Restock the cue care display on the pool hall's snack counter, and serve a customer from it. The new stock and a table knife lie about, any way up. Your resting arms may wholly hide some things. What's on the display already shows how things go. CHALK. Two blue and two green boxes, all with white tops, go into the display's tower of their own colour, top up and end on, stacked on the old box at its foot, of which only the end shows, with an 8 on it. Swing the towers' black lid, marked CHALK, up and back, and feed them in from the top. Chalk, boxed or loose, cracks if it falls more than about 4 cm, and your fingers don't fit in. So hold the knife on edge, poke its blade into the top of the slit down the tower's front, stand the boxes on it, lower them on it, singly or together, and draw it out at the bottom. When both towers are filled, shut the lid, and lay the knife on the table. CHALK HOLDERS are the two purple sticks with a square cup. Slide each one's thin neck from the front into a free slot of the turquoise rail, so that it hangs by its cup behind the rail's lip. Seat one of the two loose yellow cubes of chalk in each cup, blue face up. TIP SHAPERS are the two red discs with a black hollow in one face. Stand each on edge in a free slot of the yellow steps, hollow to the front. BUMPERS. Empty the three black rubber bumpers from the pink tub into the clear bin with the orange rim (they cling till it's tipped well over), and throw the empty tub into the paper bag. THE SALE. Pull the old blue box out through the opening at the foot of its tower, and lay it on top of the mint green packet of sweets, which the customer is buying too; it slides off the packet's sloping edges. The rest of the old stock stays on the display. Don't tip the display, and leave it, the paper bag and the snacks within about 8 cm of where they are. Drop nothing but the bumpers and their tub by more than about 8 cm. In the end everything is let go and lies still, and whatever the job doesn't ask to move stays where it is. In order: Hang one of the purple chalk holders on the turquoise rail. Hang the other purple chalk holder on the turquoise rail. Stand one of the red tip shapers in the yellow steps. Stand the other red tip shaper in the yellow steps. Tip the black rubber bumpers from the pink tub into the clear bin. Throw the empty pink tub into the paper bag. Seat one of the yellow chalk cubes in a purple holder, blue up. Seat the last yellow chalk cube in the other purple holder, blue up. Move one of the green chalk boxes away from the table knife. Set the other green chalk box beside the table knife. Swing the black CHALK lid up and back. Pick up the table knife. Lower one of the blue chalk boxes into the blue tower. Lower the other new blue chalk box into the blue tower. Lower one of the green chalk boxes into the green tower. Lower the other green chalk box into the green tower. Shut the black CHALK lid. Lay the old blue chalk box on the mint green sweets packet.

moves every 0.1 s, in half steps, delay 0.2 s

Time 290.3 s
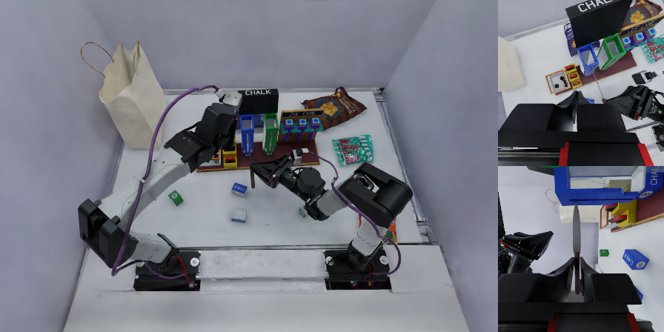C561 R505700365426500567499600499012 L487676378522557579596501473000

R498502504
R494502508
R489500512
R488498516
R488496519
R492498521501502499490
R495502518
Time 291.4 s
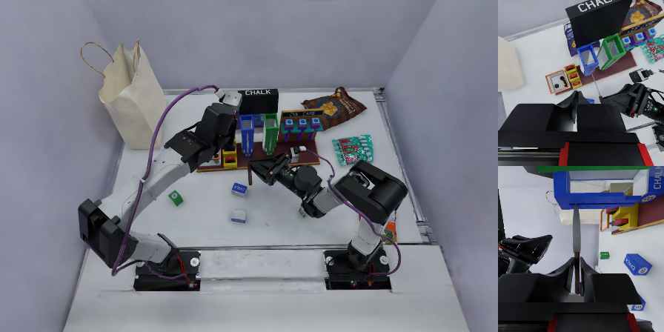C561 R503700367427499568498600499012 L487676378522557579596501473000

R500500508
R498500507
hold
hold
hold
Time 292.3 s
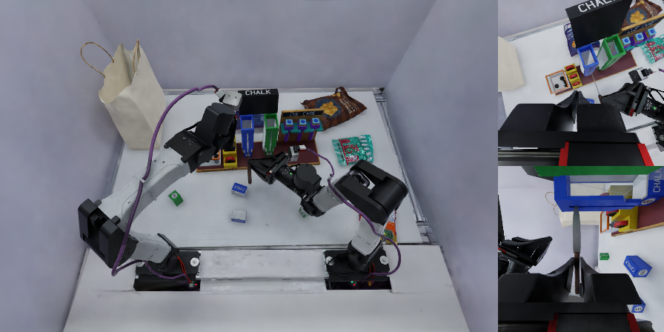C561 R503700369427500568499600500012 L487676378522557579596501473000

R498502507
R498502518497496500490
R497502530
R497500532497494500490
R497502521
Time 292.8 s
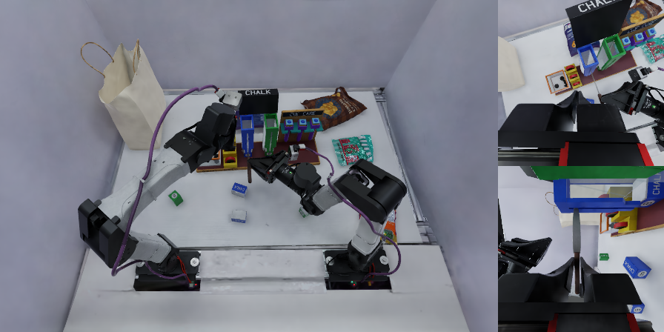C561 R503700371426500568500600500012 L487676378522557579596501473000

R499502517
R499502514
R502500520
R501500516
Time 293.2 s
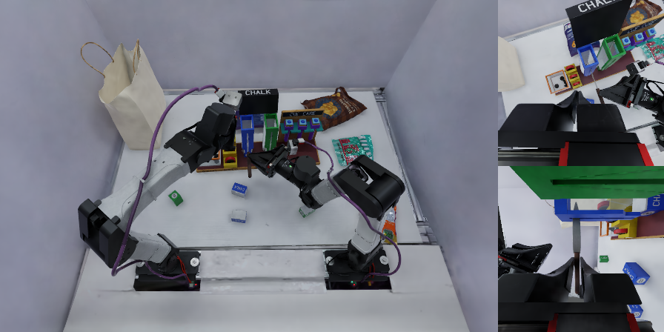C561 R503700375425500566500600499012 L487676378522557579596501473000

R501498516
R501498516
R502496520499504501490
R502496517
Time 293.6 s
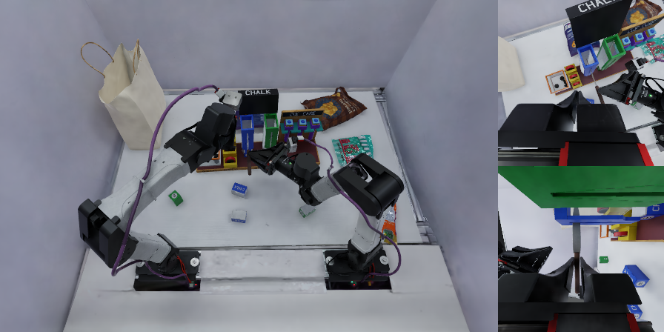C561 R503699377424501566500600499012 L487676378522557579596501473000

R502498511
R504498507
R502500506
R502500506
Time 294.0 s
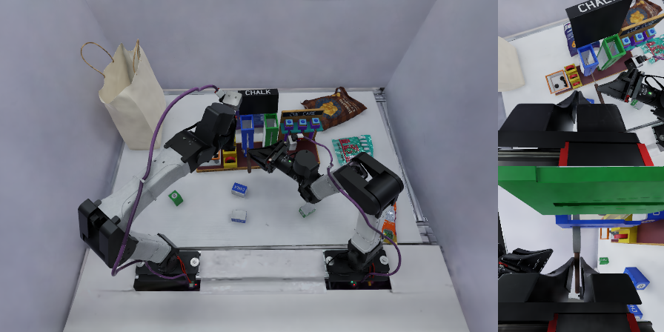C561 R502699378424501566500600499012 L487676378522557579596501473000

R502500506
R504498507
R504498507
R502498506
R503498503
R503498503
R503498503
R503500503
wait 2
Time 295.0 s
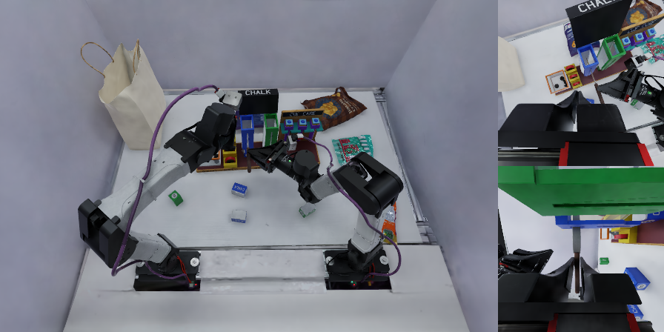C561 R503699378425501566500600498012 L487676378522557579596501473000

hold
hold
hold
L505512488497514505540
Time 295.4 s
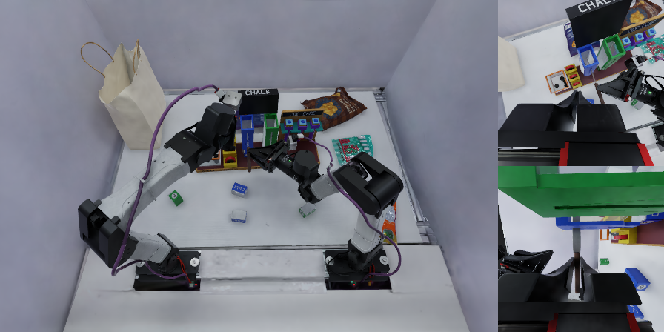C561 R503699379425501567499600498012 L487676378522557579596501473000

L510524475492530512540
L513534464489542518540
L510546454486550523517
L503556446484552525513
L499562442483554526506
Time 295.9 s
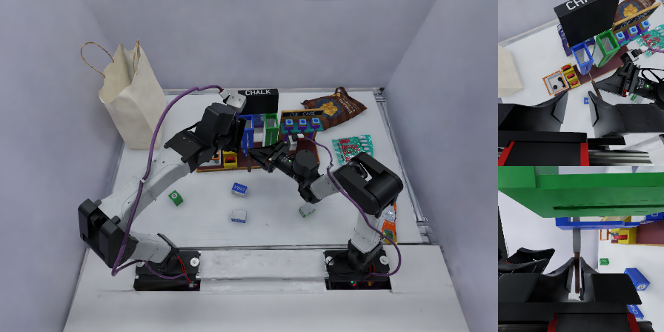C561 R503699379425501567499600498012 L490677376531559575592503460048

L494568439482554524500
L490562437483556523500
L488560436483556520500
L488558433483558517500
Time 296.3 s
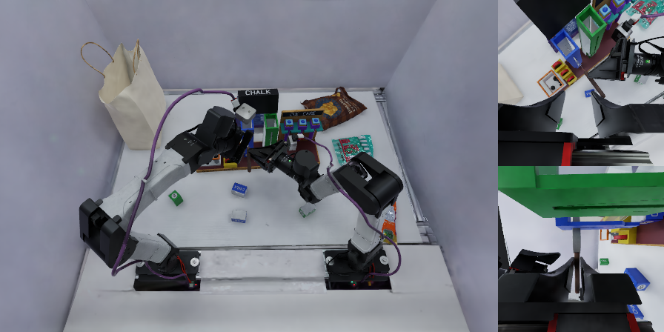C561 R503699379425501567499600498012 L492683371541567562579508439054

L490558431485560513500
L489558430487560512500
L490558429487562509500
L491558427487562506500
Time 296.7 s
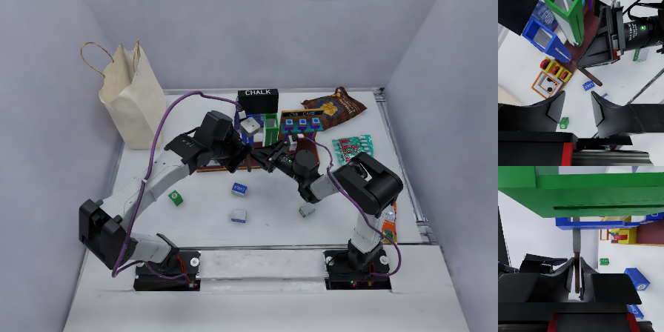C561 R503699379425501567499600498012 L492688365550572549564508423054

L490558426487562501500
L489560424489562497500
L490556423491564490500
L495550422492564485500
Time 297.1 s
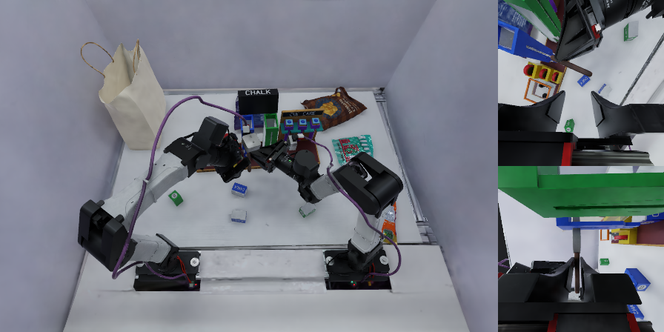C561 R503699379425500567499600499012 L491696358559575530539506408054

L499544423497562479500
L503540425499560472500
L504538429503558465500
L508534437507554459500
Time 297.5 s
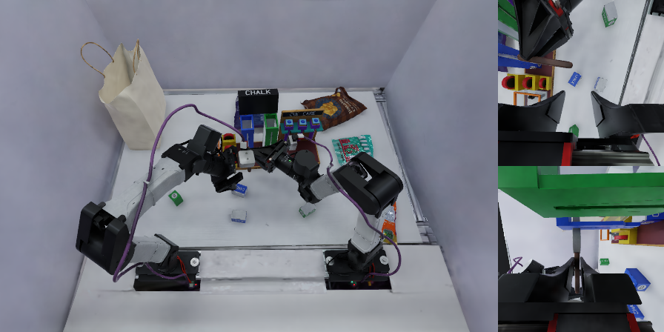C561 R503699379425500567499600499012 L490703350569571512515502401054

L506544438508548458500
L505550439507542456500
L502554442504534462500
L502548448502524469500
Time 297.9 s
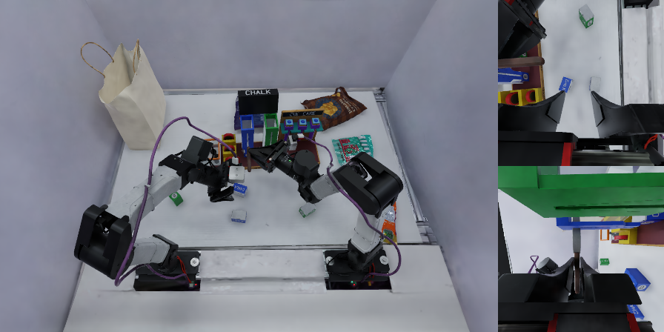C561 R503699379425500567499600499012 L490711344580560498495503400054

L503540455499518474500
L501536459496514480500
L499530463491510487500
L499530463489508491500
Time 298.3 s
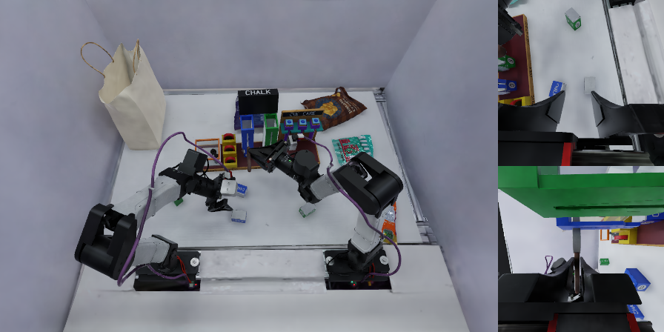C561 R503699379425500567499600499012 L489718340585552493488507401054

L498530459486508496500
L497530457485508498500
L495530456483508499500
L496532453483508499500
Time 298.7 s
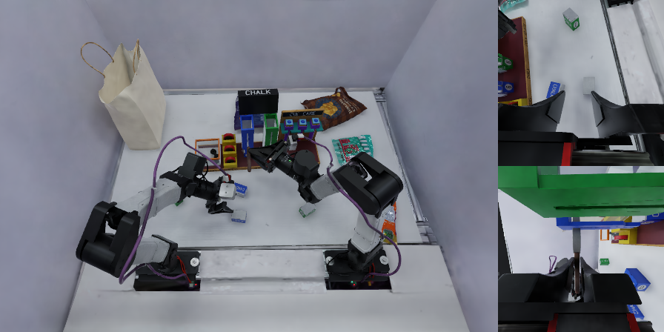C561 R503699379425500567499600499012 L489720340586551493487507401054

L494532452483506499500
L495526456485506498500
L495520459485506498500
L498516462487506498500
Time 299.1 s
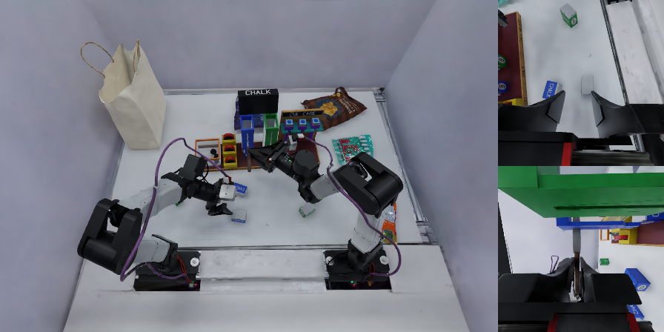C561 R503699379425500567499600499012 L489723339586551492487505401054

L497516460485506498500
L497516460485506498500
L497516460485506498500
L496514463486506499500
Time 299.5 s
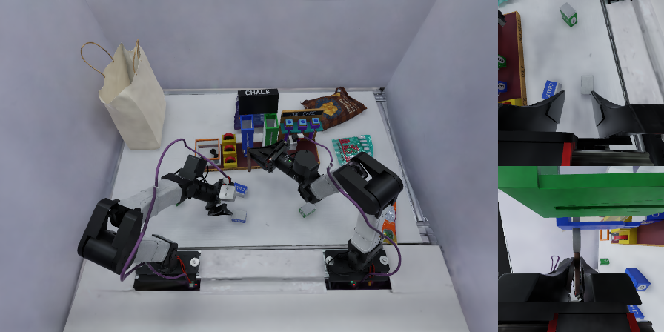C561 R503699379425500567499600499012 L489723338586551491487505401054

L499508472490504498500
L500502482493504498500
L499502490
hold
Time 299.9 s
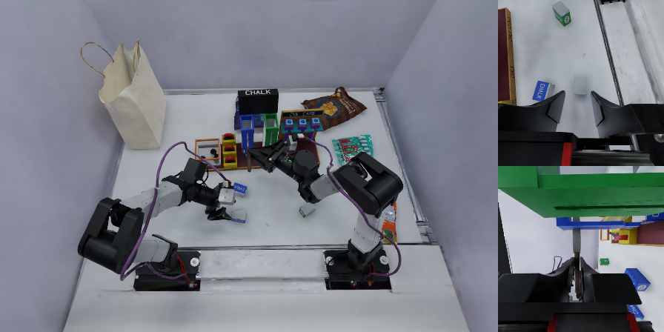C561 R503699379425500567499600499012 L489725334586550487485500401054

hold
hold
L500498503
L500498506
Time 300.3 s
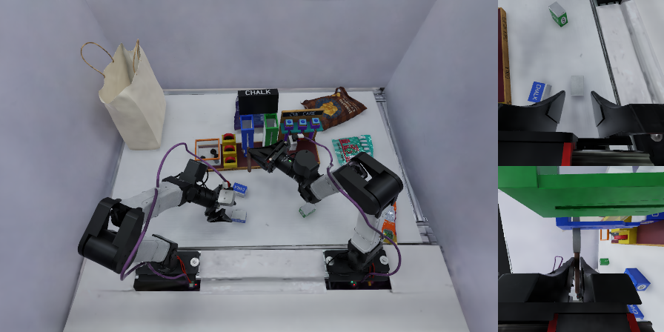C561 R503699379425500567499600499012 L489725333586549486484499401054

L500498506
L500498506
L501498504
L501496504
L501496504
L513506512506498498500
L527512519510496496500
L526514520510496496500
L522526510504496499500
L515530505501494501500
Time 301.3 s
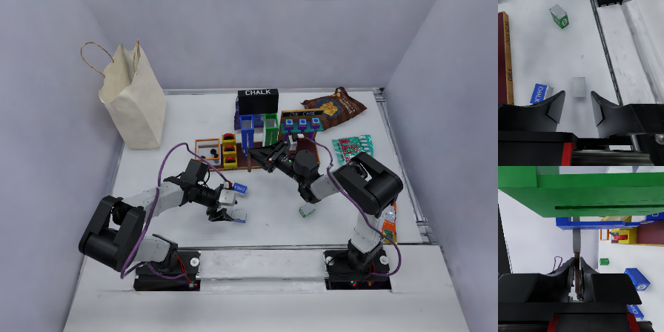C561 R503699379425500567499600499012 L491725334587548486483501401054

L511534501500494503500
L509532498500494506500
L507530502501494504500
L505528503502494506500
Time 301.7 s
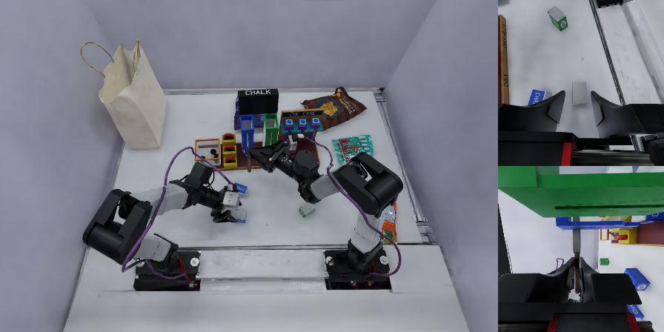C561 R503699379425500567499600499012 L494729333587546485482501402054

L503526503501494507500
L499526501501494507500
L497526500500494508500
L496526498498494507500
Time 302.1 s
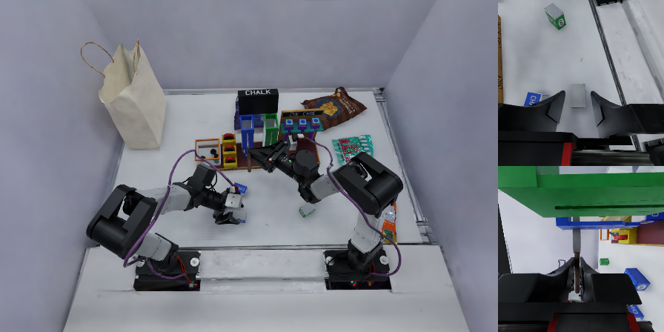C561 R503699379425500567499600499012 L495731333587547484481501402054

L496524498498494507500
L496518501500492506500
L496516501501494507500
L496514501501494507500
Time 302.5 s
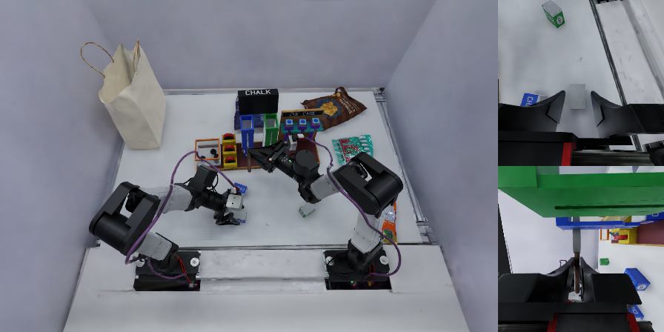C561 R503699379425500567499600499012 L495732333587547483481500402054

L494514502501494507500
L494512502501494504500
L496508501501496504500
L498504504
